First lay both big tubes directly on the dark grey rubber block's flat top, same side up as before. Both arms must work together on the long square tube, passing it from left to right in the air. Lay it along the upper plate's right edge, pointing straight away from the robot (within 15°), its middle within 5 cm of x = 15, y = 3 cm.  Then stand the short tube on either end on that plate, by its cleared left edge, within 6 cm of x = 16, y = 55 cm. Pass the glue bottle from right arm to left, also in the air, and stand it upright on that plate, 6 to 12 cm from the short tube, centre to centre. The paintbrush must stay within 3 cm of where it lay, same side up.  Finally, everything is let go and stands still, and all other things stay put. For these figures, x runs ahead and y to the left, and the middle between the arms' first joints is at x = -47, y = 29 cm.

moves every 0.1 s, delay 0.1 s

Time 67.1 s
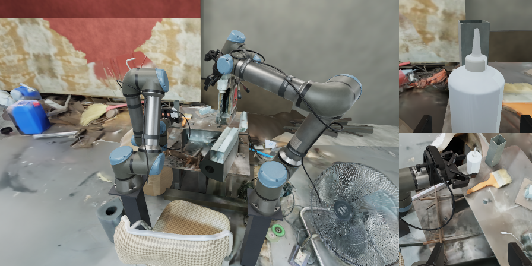C534 R510603516461587532557496582068 L450674563516526595599500483087

L491461452
L494475464
L498489482
L499497495
hold
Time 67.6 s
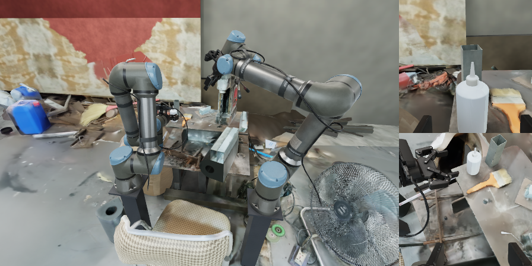C534 R510603516461587532557496582068 L448663550516526595599500483087

hold
hold
hold
hold
hold
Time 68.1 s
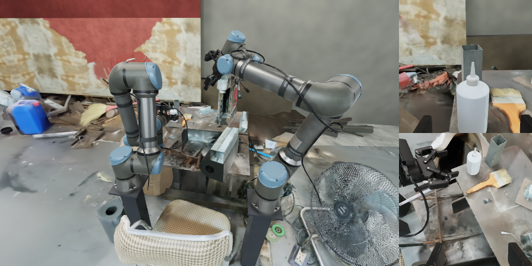C534 R510603516461587532557496582068 L448663549516526595599500483087

hold
hold
hold
hold
hold
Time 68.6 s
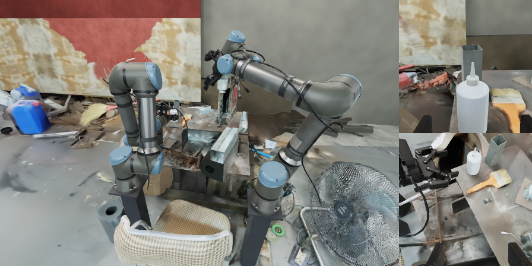C534 R510603516461587532557496582068 L448663549516526595599500483087

hold
hold
hold
hold
hold
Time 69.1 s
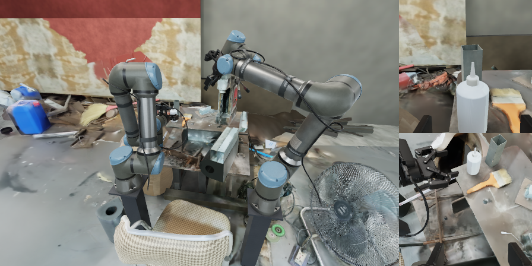C534 R510603516461587532557496582068 L448663549516526595599500483087

done
